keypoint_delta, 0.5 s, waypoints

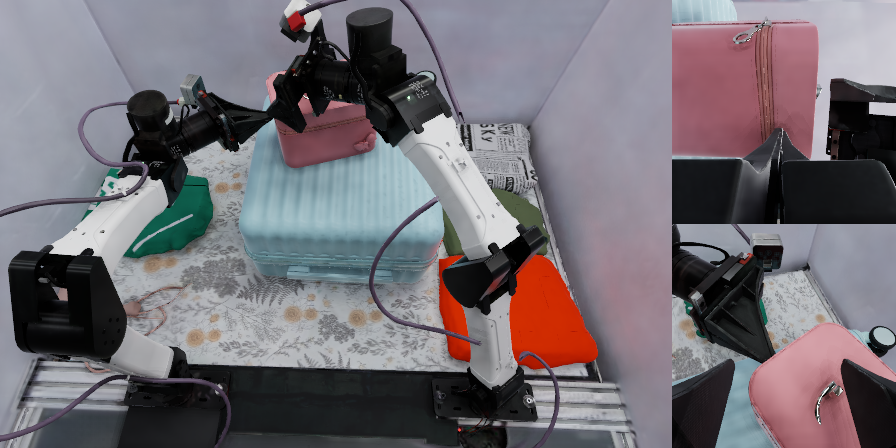R -82 434 520, -87 22 43, 41 -14 90, 89. L -123 493 524, 79 1 61, 0 -100 2, 0. Camera 847, 1 86 51, 100 -1 0

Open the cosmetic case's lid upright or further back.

R496522507502515494504513503 L500500500
